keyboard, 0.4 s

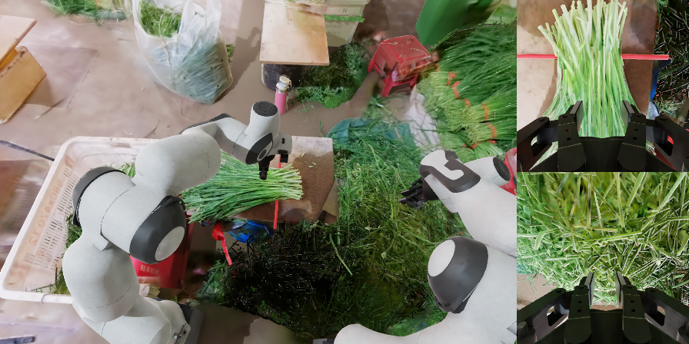R 519 961 454, -32 93 19, -47 2 -88, 26. L 13 934 552, 0 100 -1, -9 -1 -100, 45. Camera 1130, -1 86 50, 100 1 0

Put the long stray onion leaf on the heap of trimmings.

R> x1
